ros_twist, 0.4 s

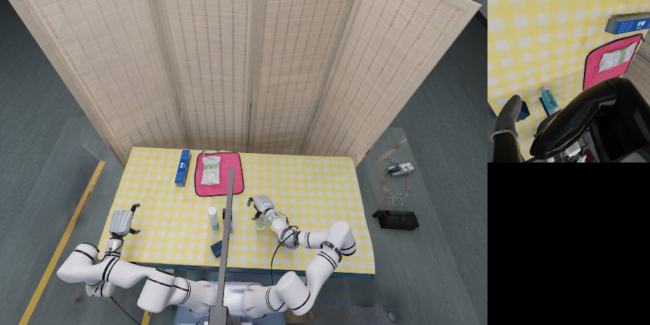R 397 -73 188, -20 61 -77, 95 32 0, 62, tips -16 88 130, -25 140 137, -30 87 92, -42 91 72, -59 88 68. L 297 436 273, 46 -44 -77, 88 10 47, 99, tips 11 66 139, 22 155 138, 32 82 94, 39 80 74, 53 87 60. Camera -103 -29 1418, 54 1 -84, 6 -100 3

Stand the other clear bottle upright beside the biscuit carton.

right_twist: {linear: {x: 0.001, y: -0.098, z: 0.016}, angular: {x: -0.56, y: -0.25, z: 0.39}}
right_gripper: {position: 0.062}
right_thumb: {thumb_x: 0.000, thumb_y: 0.000, thumb_z: 0.000}
right_index: {index_x: 0.000, index_y: 0.000, index_z: 0.000}
right_middle: {middle_x: 0.000, middle_y: 0.000, middle_z: 0.000}
right_ring: {ring_x: 0.000, ring_y: 0.000, ring_z: 0.000}
right_little: {little_x: 0.000, little_y: 0.000, little_z: 0.000}
left_twist: {linear: {x: 0.000, y: 0.000, z: 0.000}, angular: {x: 0.00, y: 0.00, z: 0.00}}
left_gripper: {position: 0.103}
left_thumb: {thumb_x: 0.000, thumb_y: 0.000, thumb_z: 0.000}
left_index: {index_x: 0.000, index_y: 0.000, index_z: 0.000}
left_middle: {middle_x: 0.000, middle_y: 0.000, middle_z: 0.000}
left_ring: {ring_x: 0.000, ring_y: 0.000, ring_z: 0.000}
left_little: {little_x: 0.000, little_y: 0.000, little_z: 0.000}
